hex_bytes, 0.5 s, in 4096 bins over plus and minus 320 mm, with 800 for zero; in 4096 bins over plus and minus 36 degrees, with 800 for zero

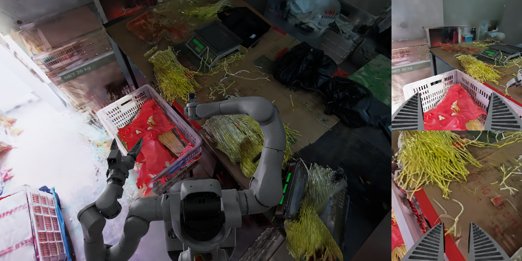R -30 1103 716, -6 83 56, 100 0 10, 44. L -330 895 406, -4 37 93, 100 -1 5, 119. Camera 1179, -1 89 46, 100 1 0

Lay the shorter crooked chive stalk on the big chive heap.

7D77F28E18017FF809C8080080080080080080002B
